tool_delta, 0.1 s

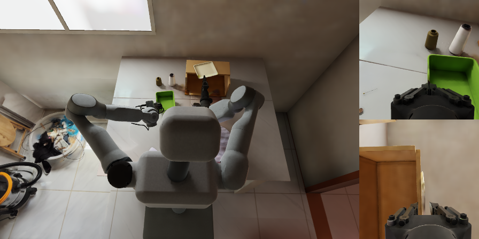R 160 1078 887, 2 0 100, 1 -100 0, 25. L -157 1173 751, 1 66 75, 98 -14 11, 2. Camera 1244, 0 88 47, 100 0 0

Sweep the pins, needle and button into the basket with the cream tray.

R508500497500501500501 L500500500500500500498
